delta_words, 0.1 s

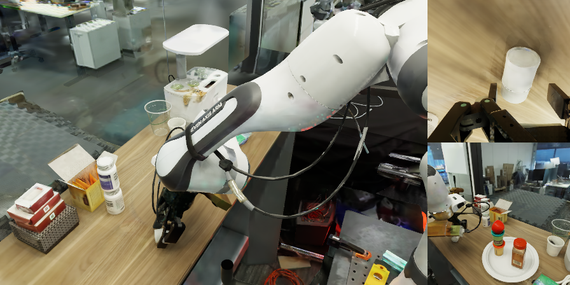R -130 675 581, -41 90 -15, 29 -3 -96, 57. Camera 702, 0 57 82, 100 0 0

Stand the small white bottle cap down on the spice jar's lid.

R right 21 up 8 away 3 tipnear 2 ccw 1 tipleft 11 close 1
